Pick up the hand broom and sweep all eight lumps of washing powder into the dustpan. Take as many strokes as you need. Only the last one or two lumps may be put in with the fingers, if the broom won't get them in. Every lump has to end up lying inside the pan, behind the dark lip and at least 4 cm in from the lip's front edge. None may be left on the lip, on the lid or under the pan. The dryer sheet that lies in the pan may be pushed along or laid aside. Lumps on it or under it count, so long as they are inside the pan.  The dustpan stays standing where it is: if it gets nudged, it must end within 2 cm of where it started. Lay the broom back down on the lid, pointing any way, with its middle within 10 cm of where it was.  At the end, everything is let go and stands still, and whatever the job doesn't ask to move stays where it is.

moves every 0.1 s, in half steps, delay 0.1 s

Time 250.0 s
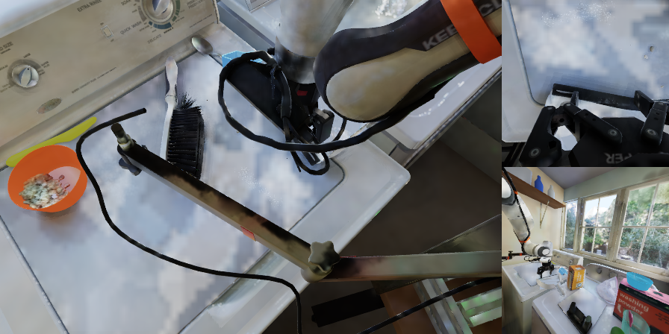C563 R518629335499600499436500577084e602490293

R579366524501502498500
R600380533501504498500
R614418538499506498491
R618450537499506498491
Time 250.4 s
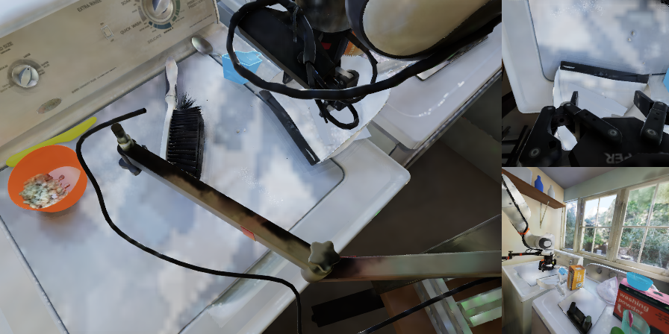C563 R525612340499600499438500578083e613484290

R615474535499506498494
R586486518
R581486517499504498495
R582484521500504500494
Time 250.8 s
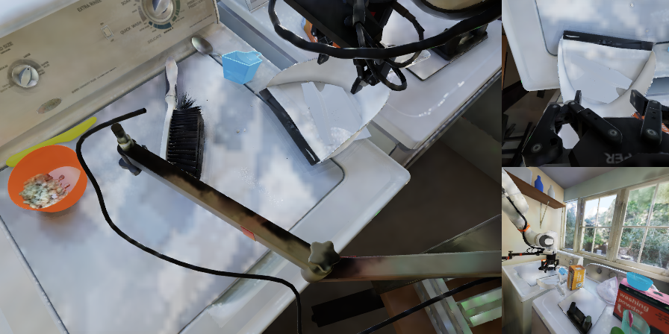C563 R539608348500600499441500581075e622481288

R593480531500506500495
R577480523
R579480524500504500495
R581480524500504500495
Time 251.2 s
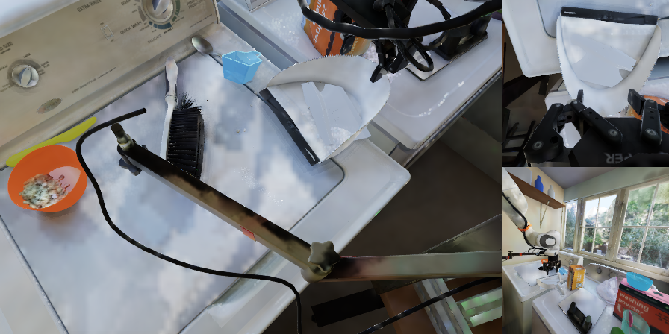C563 R548607354500600500445500583070e626480287

R586480527500506500495
R575482517
R568482513500504500494
R560482507500502500494
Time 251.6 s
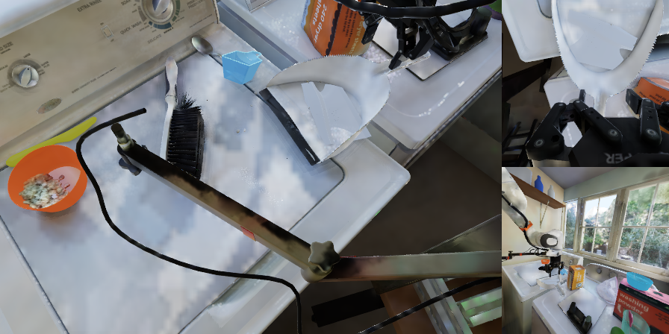C563 R558606360500600500448500585064e630480286

R553484504
R551484503498502501500
R544486501
R539486500
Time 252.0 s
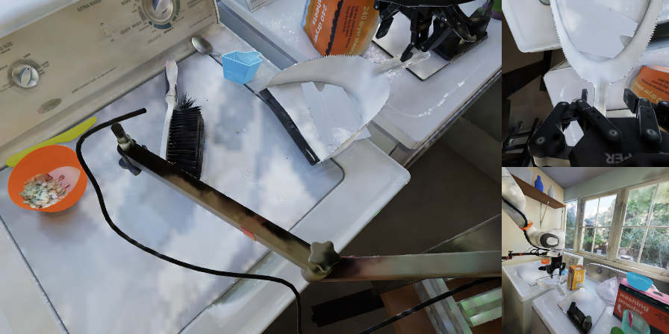C563 R564605363500600501450499587058e633479285

R536488496
R534488495
R534488495498500499500
R534488495
